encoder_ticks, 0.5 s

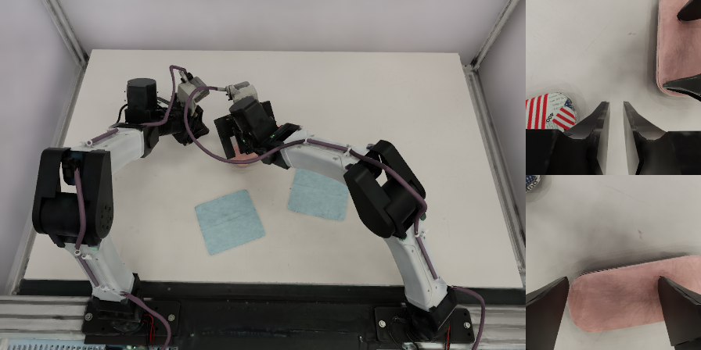R joints 46 127 94 -8 15 13, 429 85 59, 71 35 -61, 44 -90 0, 84. L joints -4 101 58 9 38 24, 437 183 88, 55 -66 -50, -76 -65 1, 12. Camera -176 17 938, 49 2 -87, 3 -100 -1
2568,3493,3120,1957,2221,2191,84,2000,3202,2710,2150,2485,2318,12

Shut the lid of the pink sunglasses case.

2618,3628,3452,1627,2471,2473,85,2000,3202,2710,2150,2485,2318,12
